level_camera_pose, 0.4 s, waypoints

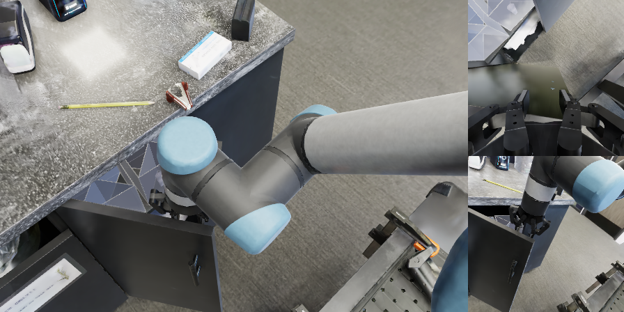R -80 761 319, -7 99 8, 99 8 -7, 40. Camera 714, 0 86 50, 100 0 0
R480690330493599508599508493040

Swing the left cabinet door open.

R469690299493599508595509469040
